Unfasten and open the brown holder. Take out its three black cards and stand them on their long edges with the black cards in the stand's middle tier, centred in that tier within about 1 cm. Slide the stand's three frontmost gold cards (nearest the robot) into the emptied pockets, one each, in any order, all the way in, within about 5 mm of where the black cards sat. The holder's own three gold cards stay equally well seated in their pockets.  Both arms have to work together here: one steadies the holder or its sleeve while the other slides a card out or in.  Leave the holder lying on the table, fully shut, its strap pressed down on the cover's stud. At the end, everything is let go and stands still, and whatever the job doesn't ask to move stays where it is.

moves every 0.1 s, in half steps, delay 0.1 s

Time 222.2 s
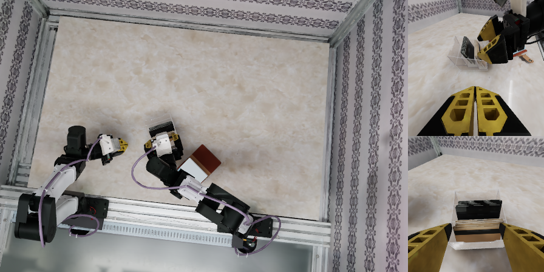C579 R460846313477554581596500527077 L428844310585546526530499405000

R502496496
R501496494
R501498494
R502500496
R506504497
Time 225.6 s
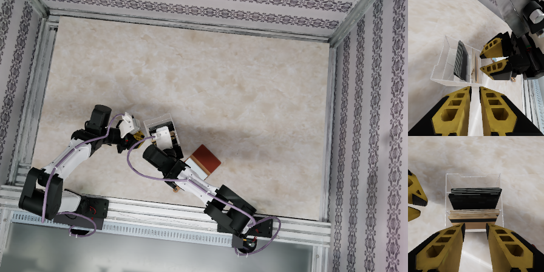C579 R463847311483578560596498529033 L444842315582557502528463412012

R500504500500500498494
R500504500500500498494
R500504500500500498494
R500504502500500500494
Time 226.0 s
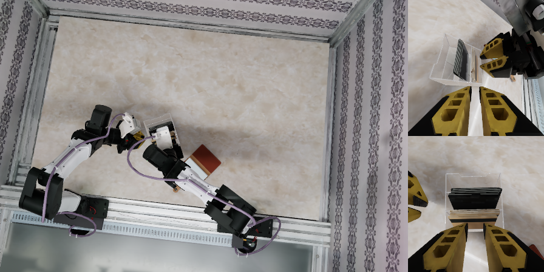C579 R463847311483578560596499529024 L444842315582558502529462412012

R500504500500500500494
R500504500500500500494
R500504500500500498494
R500504500500500500494
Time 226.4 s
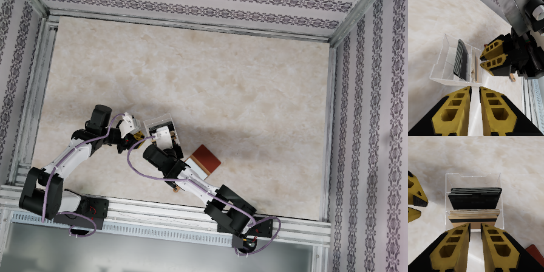C579 R463847311483578560596499529015 L444842315582558502529462412012

R500502502500500500495
R500504500500500500495
R500504500500500500495
R500504500500500500495
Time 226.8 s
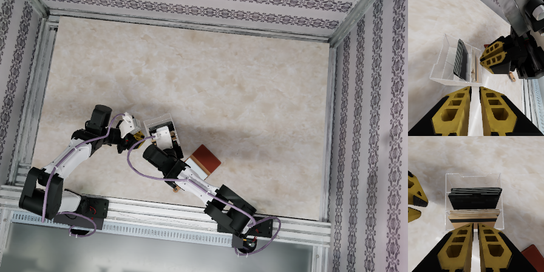C579 R463847311483578560596499529004 L444842315582558502529462412012

hold
hold
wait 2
R498504502 L508502503
R496508502 L517506504
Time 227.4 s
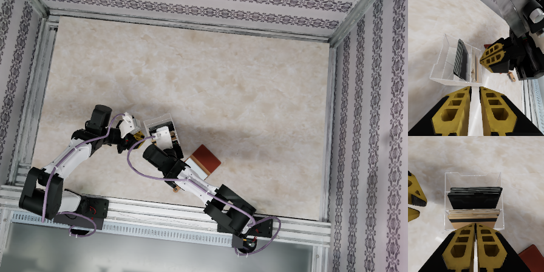C579 R463848311483579559596498529000 L444842315582558502529462412012

R495510505 L521508508
R495508505 L522506513
R493504505 L518502518506498497500
R495500505 L519500520508496497500
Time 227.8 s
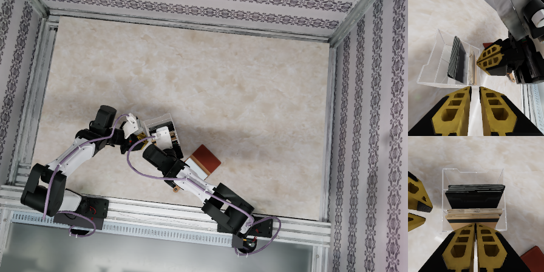C579 R462850311484579559596498529000 L446845314581559499528459413012

R496500502 L519498520508498497500
L520500518508498497500
L514498516508498497500
L508496515508498497500
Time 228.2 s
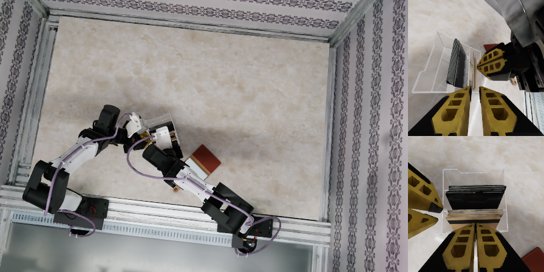C579 R462850311484579559596498529000 L449846315581558499528459413012

L504494514508498497500
L503496512508498499500
L503496512506498499500
L503496512506498499500
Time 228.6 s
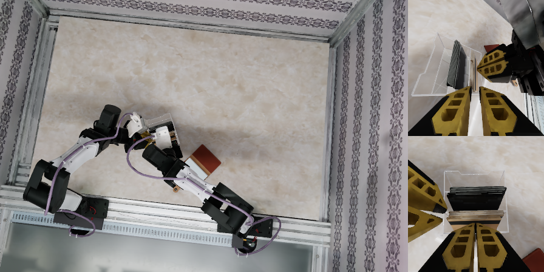C579 R462849311483578560596499529000 L449845315581558500529460413012

L501496510
L501496506
L500498504
hold
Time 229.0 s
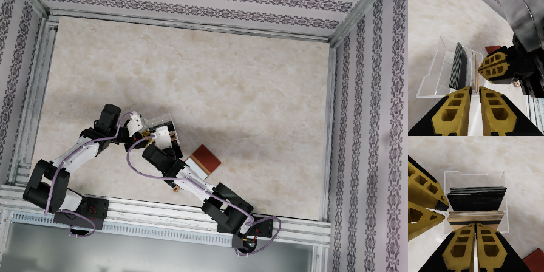C579 R462849312483578560596499529000 L450845316581558502529462412012

hold
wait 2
R500504500 L500502502
R500508500 L502504504
R500508502 L502504504
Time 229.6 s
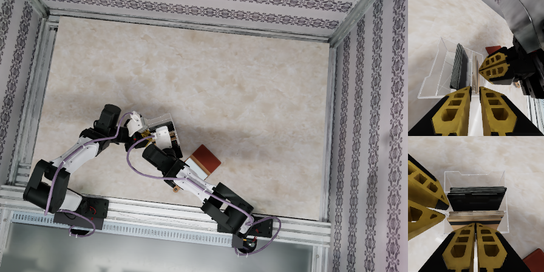C579 R462850312483578560596499529000 L450845317582558502529462412012

R500508502 L502502504
R500506504
R500506504
R500506504
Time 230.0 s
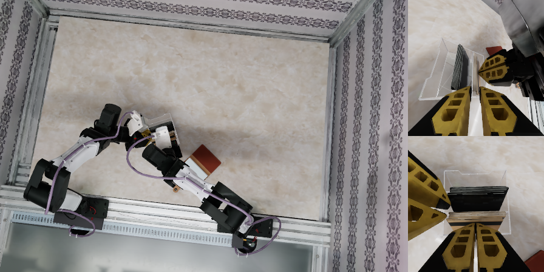C579 R461850312483578560596499529000 L450845317582558502529462412012

R502506502
R502506502
R502506502
R502506502
R502506502
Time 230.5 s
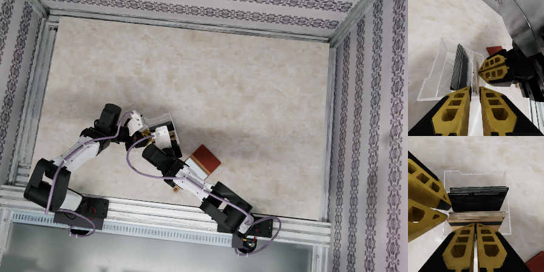C579 R461850312482578560596499529000 L450845317582558502529462412012

R504506502
R504506500
R504506500
R504506498
